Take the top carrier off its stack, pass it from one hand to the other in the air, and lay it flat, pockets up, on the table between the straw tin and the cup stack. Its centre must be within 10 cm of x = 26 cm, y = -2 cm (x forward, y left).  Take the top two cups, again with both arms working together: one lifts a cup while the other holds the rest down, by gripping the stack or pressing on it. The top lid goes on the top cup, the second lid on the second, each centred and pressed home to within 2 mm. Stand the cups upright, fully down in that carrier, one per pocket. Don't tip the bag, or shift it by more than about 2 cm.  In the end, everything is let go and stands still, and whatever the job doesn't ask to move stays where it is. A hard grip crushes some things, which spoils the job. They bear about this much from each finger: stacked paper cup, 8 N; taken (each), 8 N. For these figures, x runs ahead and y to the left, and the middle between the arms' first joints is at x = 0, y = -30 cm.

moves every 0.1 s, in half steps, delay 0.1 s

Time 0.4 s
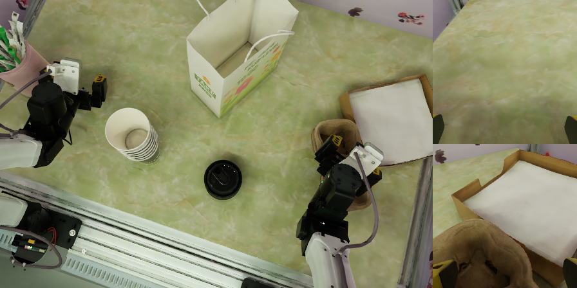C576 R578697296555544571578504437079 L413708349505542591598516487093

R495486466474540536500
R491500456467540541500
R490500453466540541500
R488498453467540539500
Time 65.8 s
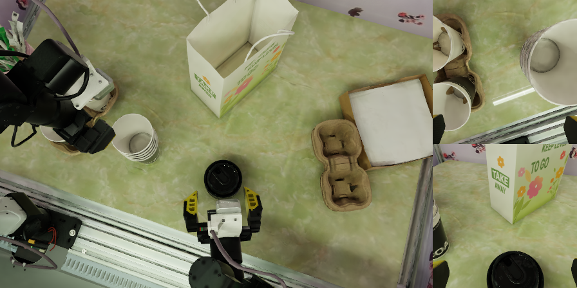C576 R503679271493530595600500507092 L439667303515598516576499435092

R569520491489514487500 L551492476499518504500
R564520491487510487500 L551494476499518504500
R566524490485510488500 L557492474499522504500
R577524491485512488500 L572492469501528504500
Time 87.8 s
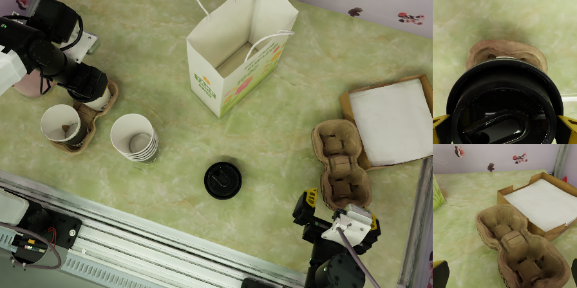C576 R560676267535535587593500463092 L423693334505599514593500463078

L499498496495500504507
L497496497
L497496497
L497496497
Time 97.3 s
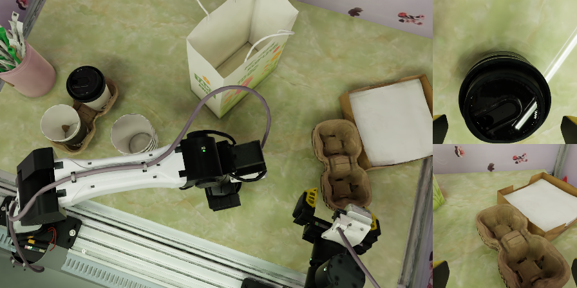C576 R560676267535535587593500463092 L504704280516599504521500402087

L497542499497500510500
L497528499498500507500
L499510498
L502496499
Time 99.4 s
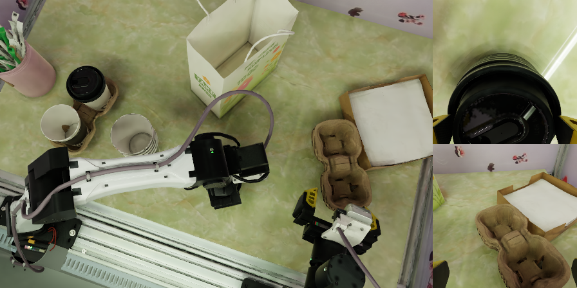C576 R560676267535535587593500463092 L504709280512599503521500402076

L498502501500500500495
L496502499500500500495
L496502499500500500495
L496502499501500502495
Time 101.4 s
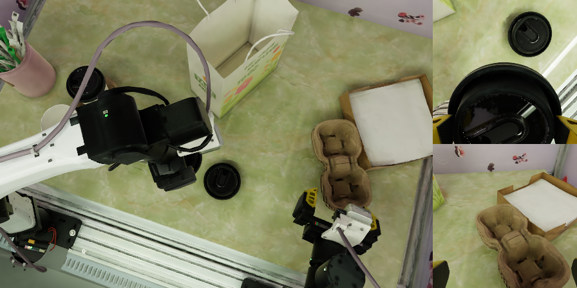C576 R560676267535535587593500463092 L481668286520598507535500406073

L398482524502468499500
L398482522502468499500
L400480523503468497500
L398480522503468497500
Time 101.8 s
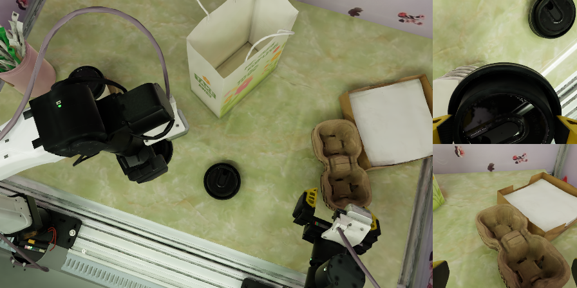C576 R560676267535535587593500463092 L466667290518598509548499412073

L425484515504476499500
L427486514504476499500
L419490515502476499500
L401492521502472499500
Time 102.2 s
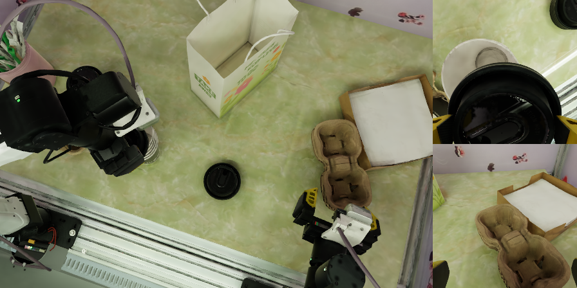C576 R560676267535535587593500463092 L455666293516598511558499419073

L397486520504470499500
L400484517504472499500
L403490514502474499500
L404502516502474499500
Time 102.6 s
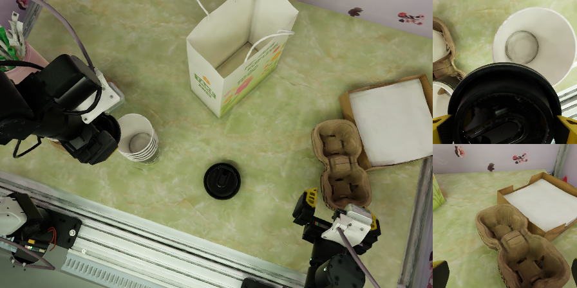C576 R560676267535535587593500463092 L442665297515598514570499429073

L405510513500472500500
L412514513500474500500
L420524513500474500500
L425536511498474501500
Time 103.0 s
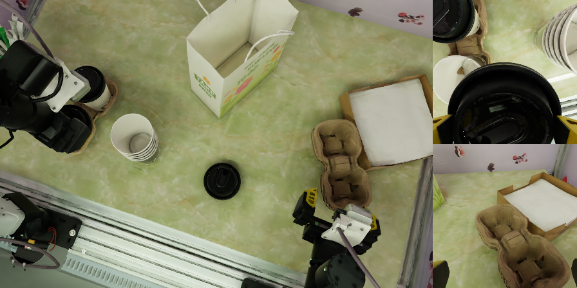C576 R560676267535535587593500463092 L425668302510598516583501444073

L436542509499474498500
L460526512503482497500
L474520511506488494500
L480518511506490494500
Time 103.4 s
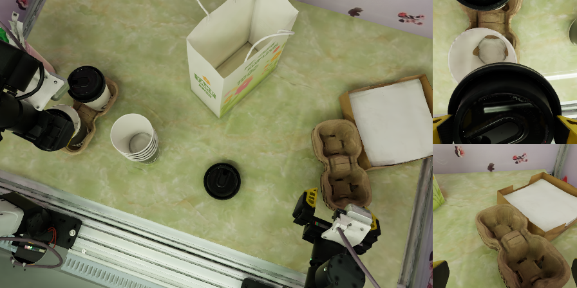C576 R560676267535535587593500463092 L414675302504599512590501457073

L479522507505488496500
L483518506505490496500
L487514506505492496500
L487508506507492496500
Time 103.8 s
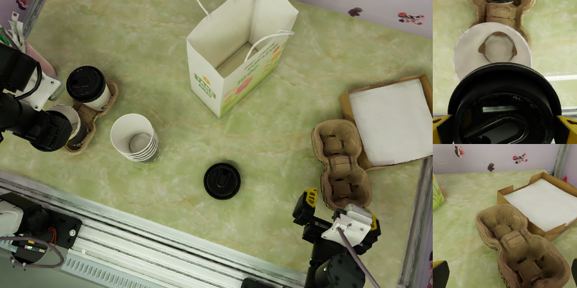C576 R560676267535535587593500463092 L411680303502599510593502462073

L489506506507492496500
L491506503507494496500
L489506504505494496500
L489506504505492496500
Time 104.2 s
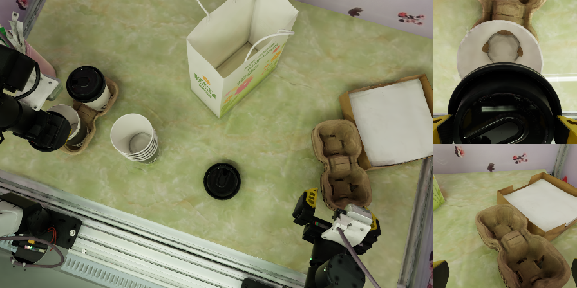C576 R560676267535535587593500463092 L409682303502600509594502465073

L492502503507494496500
L496500501507498496500
L498496501507498496500
L499492503507498496500
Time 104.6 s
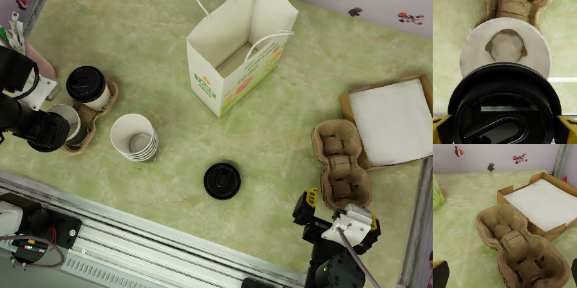C576 R560676267535535587593500463092 L408684304501600509595502467073

L500492500507498496500
L500492500507498496500
L500494500505500496500
hold
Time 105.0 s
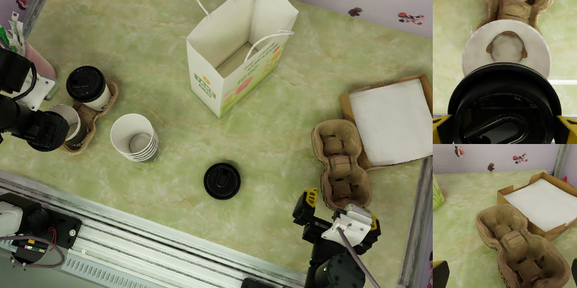C576 R560676267535535587593500463092 L408683304502599511595502468073

hold
hold
hold
hold
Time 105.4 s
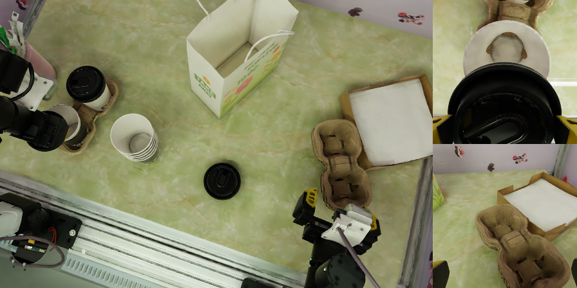C576 R560676267535535587593500463092 L408683304503599512595501468073

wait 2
L505502515502500499500
L510504528
L513510544
L517512557502498499500
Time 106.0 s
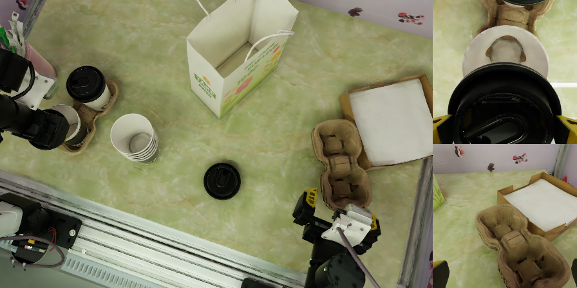C576 R560676267535535587593500463092 L408684305503599512595501468073

L516518552
L514518542508500497500
L510518530508500497500
L506526517
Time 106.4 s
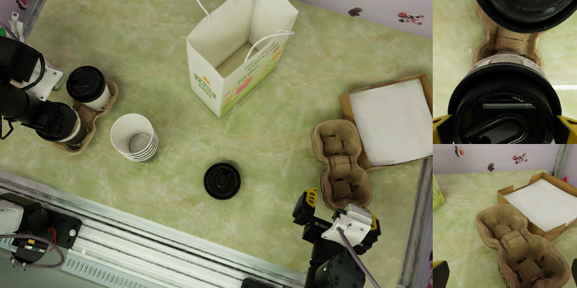C576 R560676267535535587593500463092 L410687311504599513595501468073

L503528508
L502526506
L501522504
L501522502498498501500
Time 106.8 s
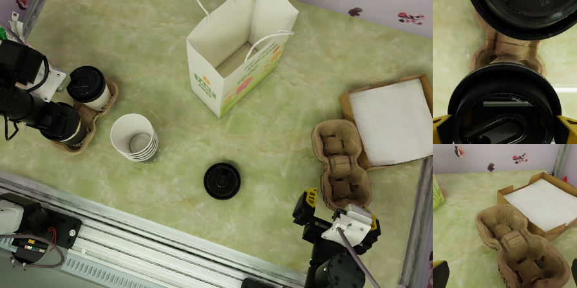C576 R560676267535535587593500463092 L410691311504599513595500468073

L498522501
L498518501496498501500
L498516501
L498516501
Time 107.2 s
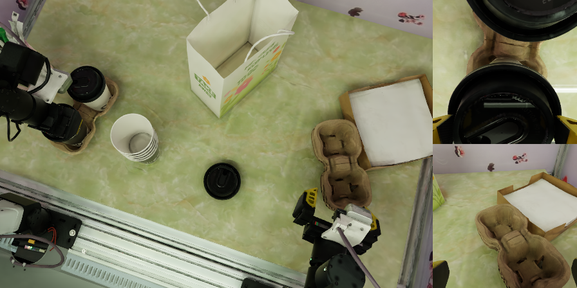C576 R560676267535535587593500463092 L410692311504599513595500468073

L498516501
L498514501
L497514499
L497514499
L497514499
L497516499
L497506499
L497498499
L497498499497500503515
L497498499497500503515
L497500499497500503509
L497500499
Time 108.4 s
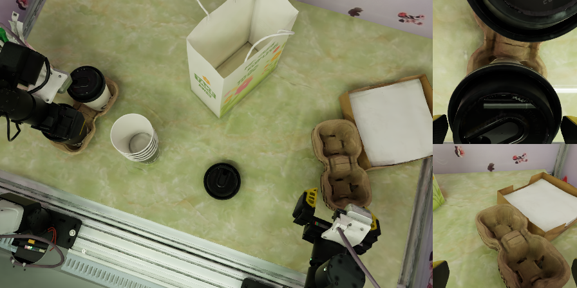C576 R560676267535535587593500463092 L410692311504599513595500468087

hold
hold
L497474497497500503500
L495454491495500504500
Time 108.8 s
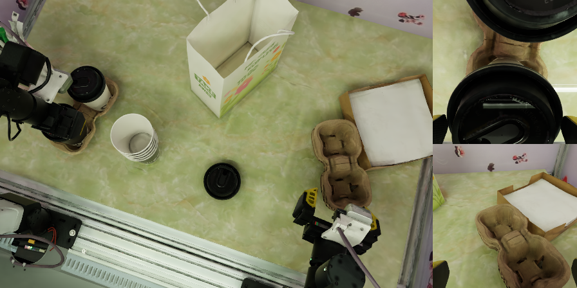C576 R560676267535535587593500463092 L410693311504599513595500468088

L500422500506500500500
L502404506519500494500
L503412508532500489500
L502420506544500485500
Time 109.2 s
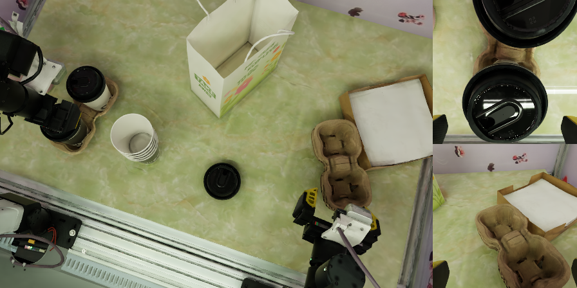C576 R560676267535535587593500463092 L411683313506598517595500468088

L498428501548500486500
L499436503550498485500
L501464508535498490500
L502482512521498493500
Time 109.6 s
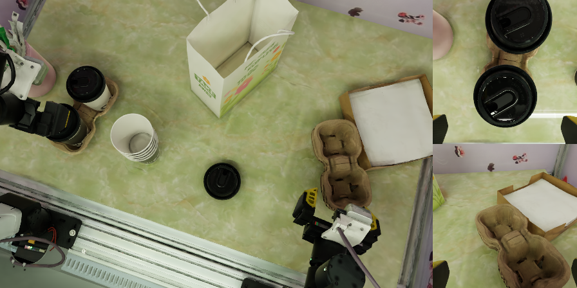C576 R560676267535535587593500463092 L411672311512592536595500468088

L506492517513500495500
L505494515509500497500
L503494514509498497500
L503494514509498497500
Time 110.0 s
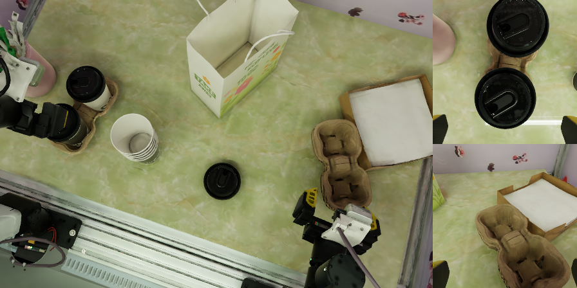C576 R560676267535535587593500463092 L411671312513591540595500468088

L502496512508498497500
L501494508506500498500
L501494504
L500494500
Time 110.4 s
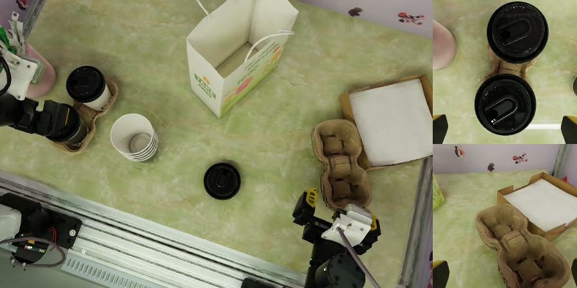C576 R560676267535535587593500463092 L411671313514590542595500468088

L500496500
hold
hold
hold
